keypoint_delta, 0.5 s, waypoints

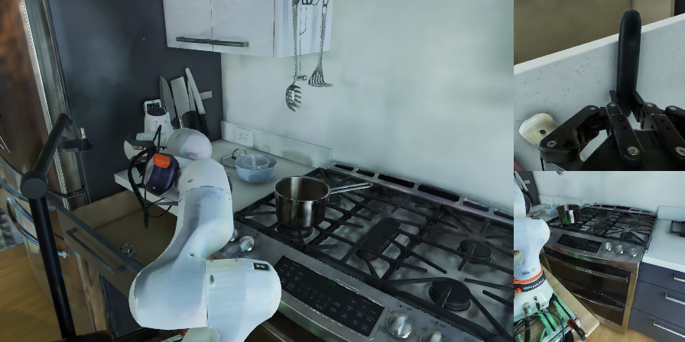R -404 628 1322, -19 92 35, -52 -39 76, 22. Camera 645, 0 41 91, 100 0 0

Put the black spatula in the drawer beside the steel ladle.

R504470497491491518513508485
